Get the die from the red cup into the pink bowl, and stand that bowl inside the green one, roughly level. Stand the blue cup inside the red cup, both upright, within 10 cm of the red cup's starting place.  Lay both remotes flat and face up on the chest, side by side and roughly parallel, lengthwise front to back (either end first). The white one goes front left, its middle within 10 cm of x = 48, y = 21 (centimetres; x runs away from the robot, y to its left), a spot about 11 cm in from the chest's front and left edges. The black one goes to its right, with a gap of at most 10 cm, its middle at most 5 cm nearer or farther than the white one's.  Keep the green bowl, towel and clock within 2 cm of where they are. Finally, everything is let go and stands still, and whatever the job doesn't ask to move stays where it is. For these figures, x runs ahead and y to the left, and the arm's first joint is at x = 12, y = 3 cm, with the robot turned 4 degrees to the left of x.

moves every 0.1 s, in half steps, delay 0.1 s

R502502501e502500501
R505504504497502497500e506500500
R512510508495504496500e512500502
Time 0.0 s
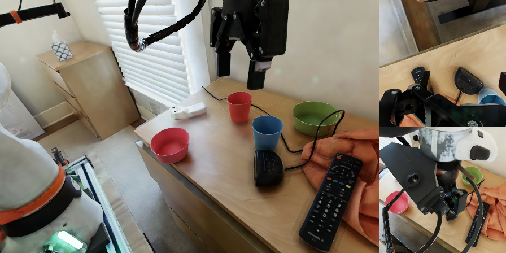C538 R510543323486596477464516592088e410440306

R521516514491508490500e520500503
R530522517488510487500e528498504
R541528523483514481500e538500507
R547534529483516477500e543500511
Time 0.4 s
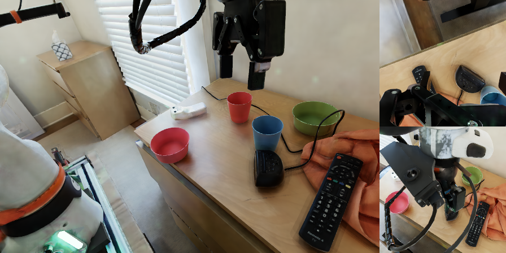C538 R511544325488596475467520592088e412440306

R553538537481516474500e549500517
R556542547481516470500e552502522
R557544556482518466500e556502528
R558546565483518462500e557504532
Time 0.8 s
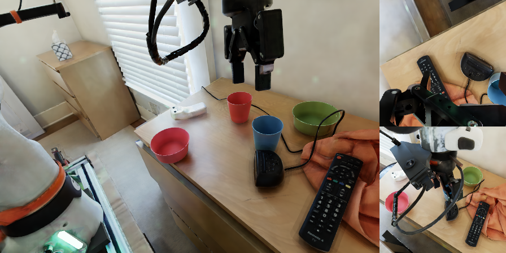C538 R518551333499594466479533592088e419441309

R557548575487516459500e556506541
R556548583489514458500e556508547
R553550592492514457500e553510554
R548550599497512454500e549512559
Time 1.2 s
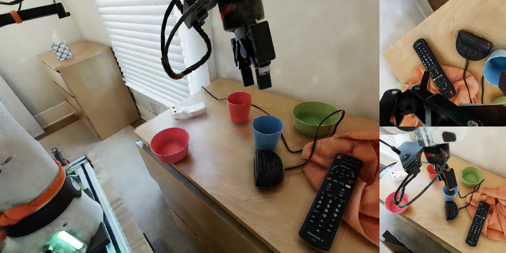C538 R523558343513591460491541591088e425441313

R543550608499510453500e545516566
R536550614503508454500e540518569
R526550619509506456500e532518573
R516550624513504458500e525520574
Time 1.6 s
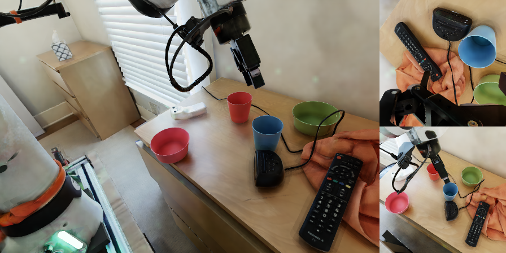C538 R527566359530586459504541591088e430443322

R508548623516502459500e516522575
R500546621518500462500e509522577
R495542617518498466500e502522575
R492540609519498469500e498524571
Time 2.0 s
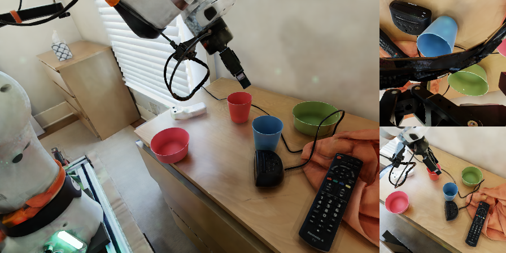C538 R525573377546582466512533594088e432446331

R488538602520496473500e494522566
R485536592521496477500e492522561
R484532583519496481500e490520554
R484526571519496483500e488518547
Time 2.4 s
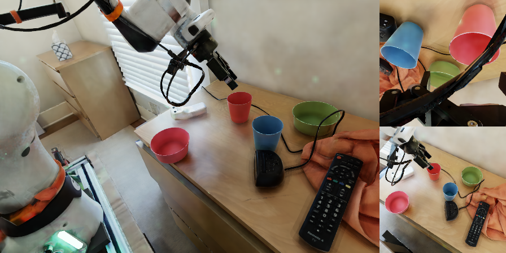C538 R521580392556579474513522597088e431448340

R488520559515496486500e489516538
R492516546512496489500e491512531
R499510534509498493500e495510521
R507504523506498494500e497506514
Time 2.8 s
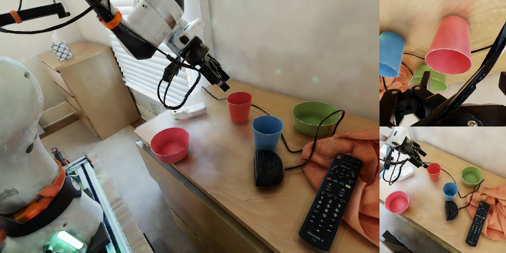C538 R517583400561577480513515598088e430450345

R512500515506498496500
R511498512
R511496510
R509496510
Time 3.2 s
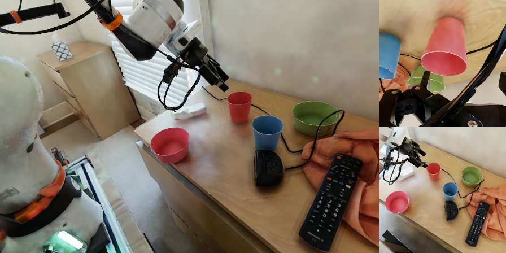C538 R517584401562576481513513598088e429451346

R508498507
R504500506
R503502503
hold
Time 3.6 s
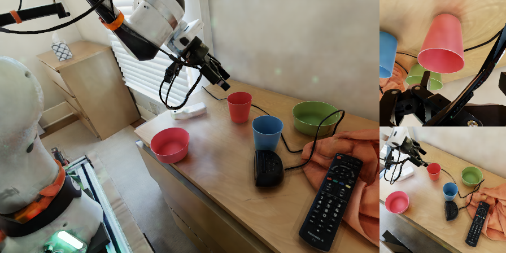C538 R518583402563576483512512598088e430451346

hold
hold
hold
hold
R513512500500500500474
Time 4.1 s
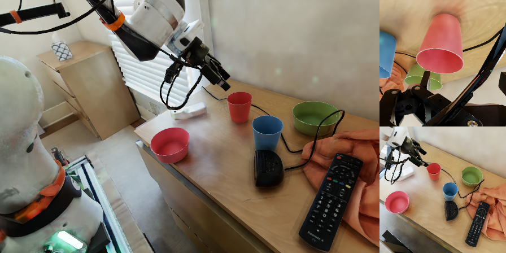C538 R518584402563576483512512599088e430451347

R525528502500500500474
R535540502500500500460
R542550500498500499467
R540552495498500499475
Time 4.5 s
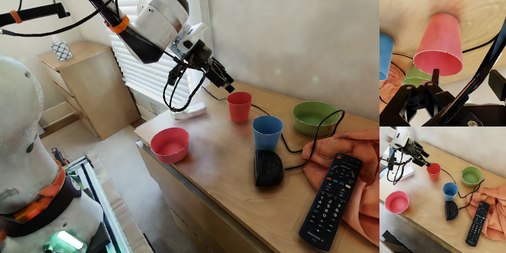C538 R521587402563576483512512599058e431454351

R537552492500500500484
R528538493500500500494
R518522496
R511510500
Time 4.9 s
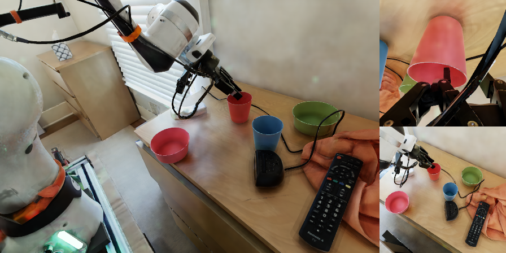C538 R525594401563576482512513598042e433457356

R506504502
R504502501
R504502499
R504502499501502503460
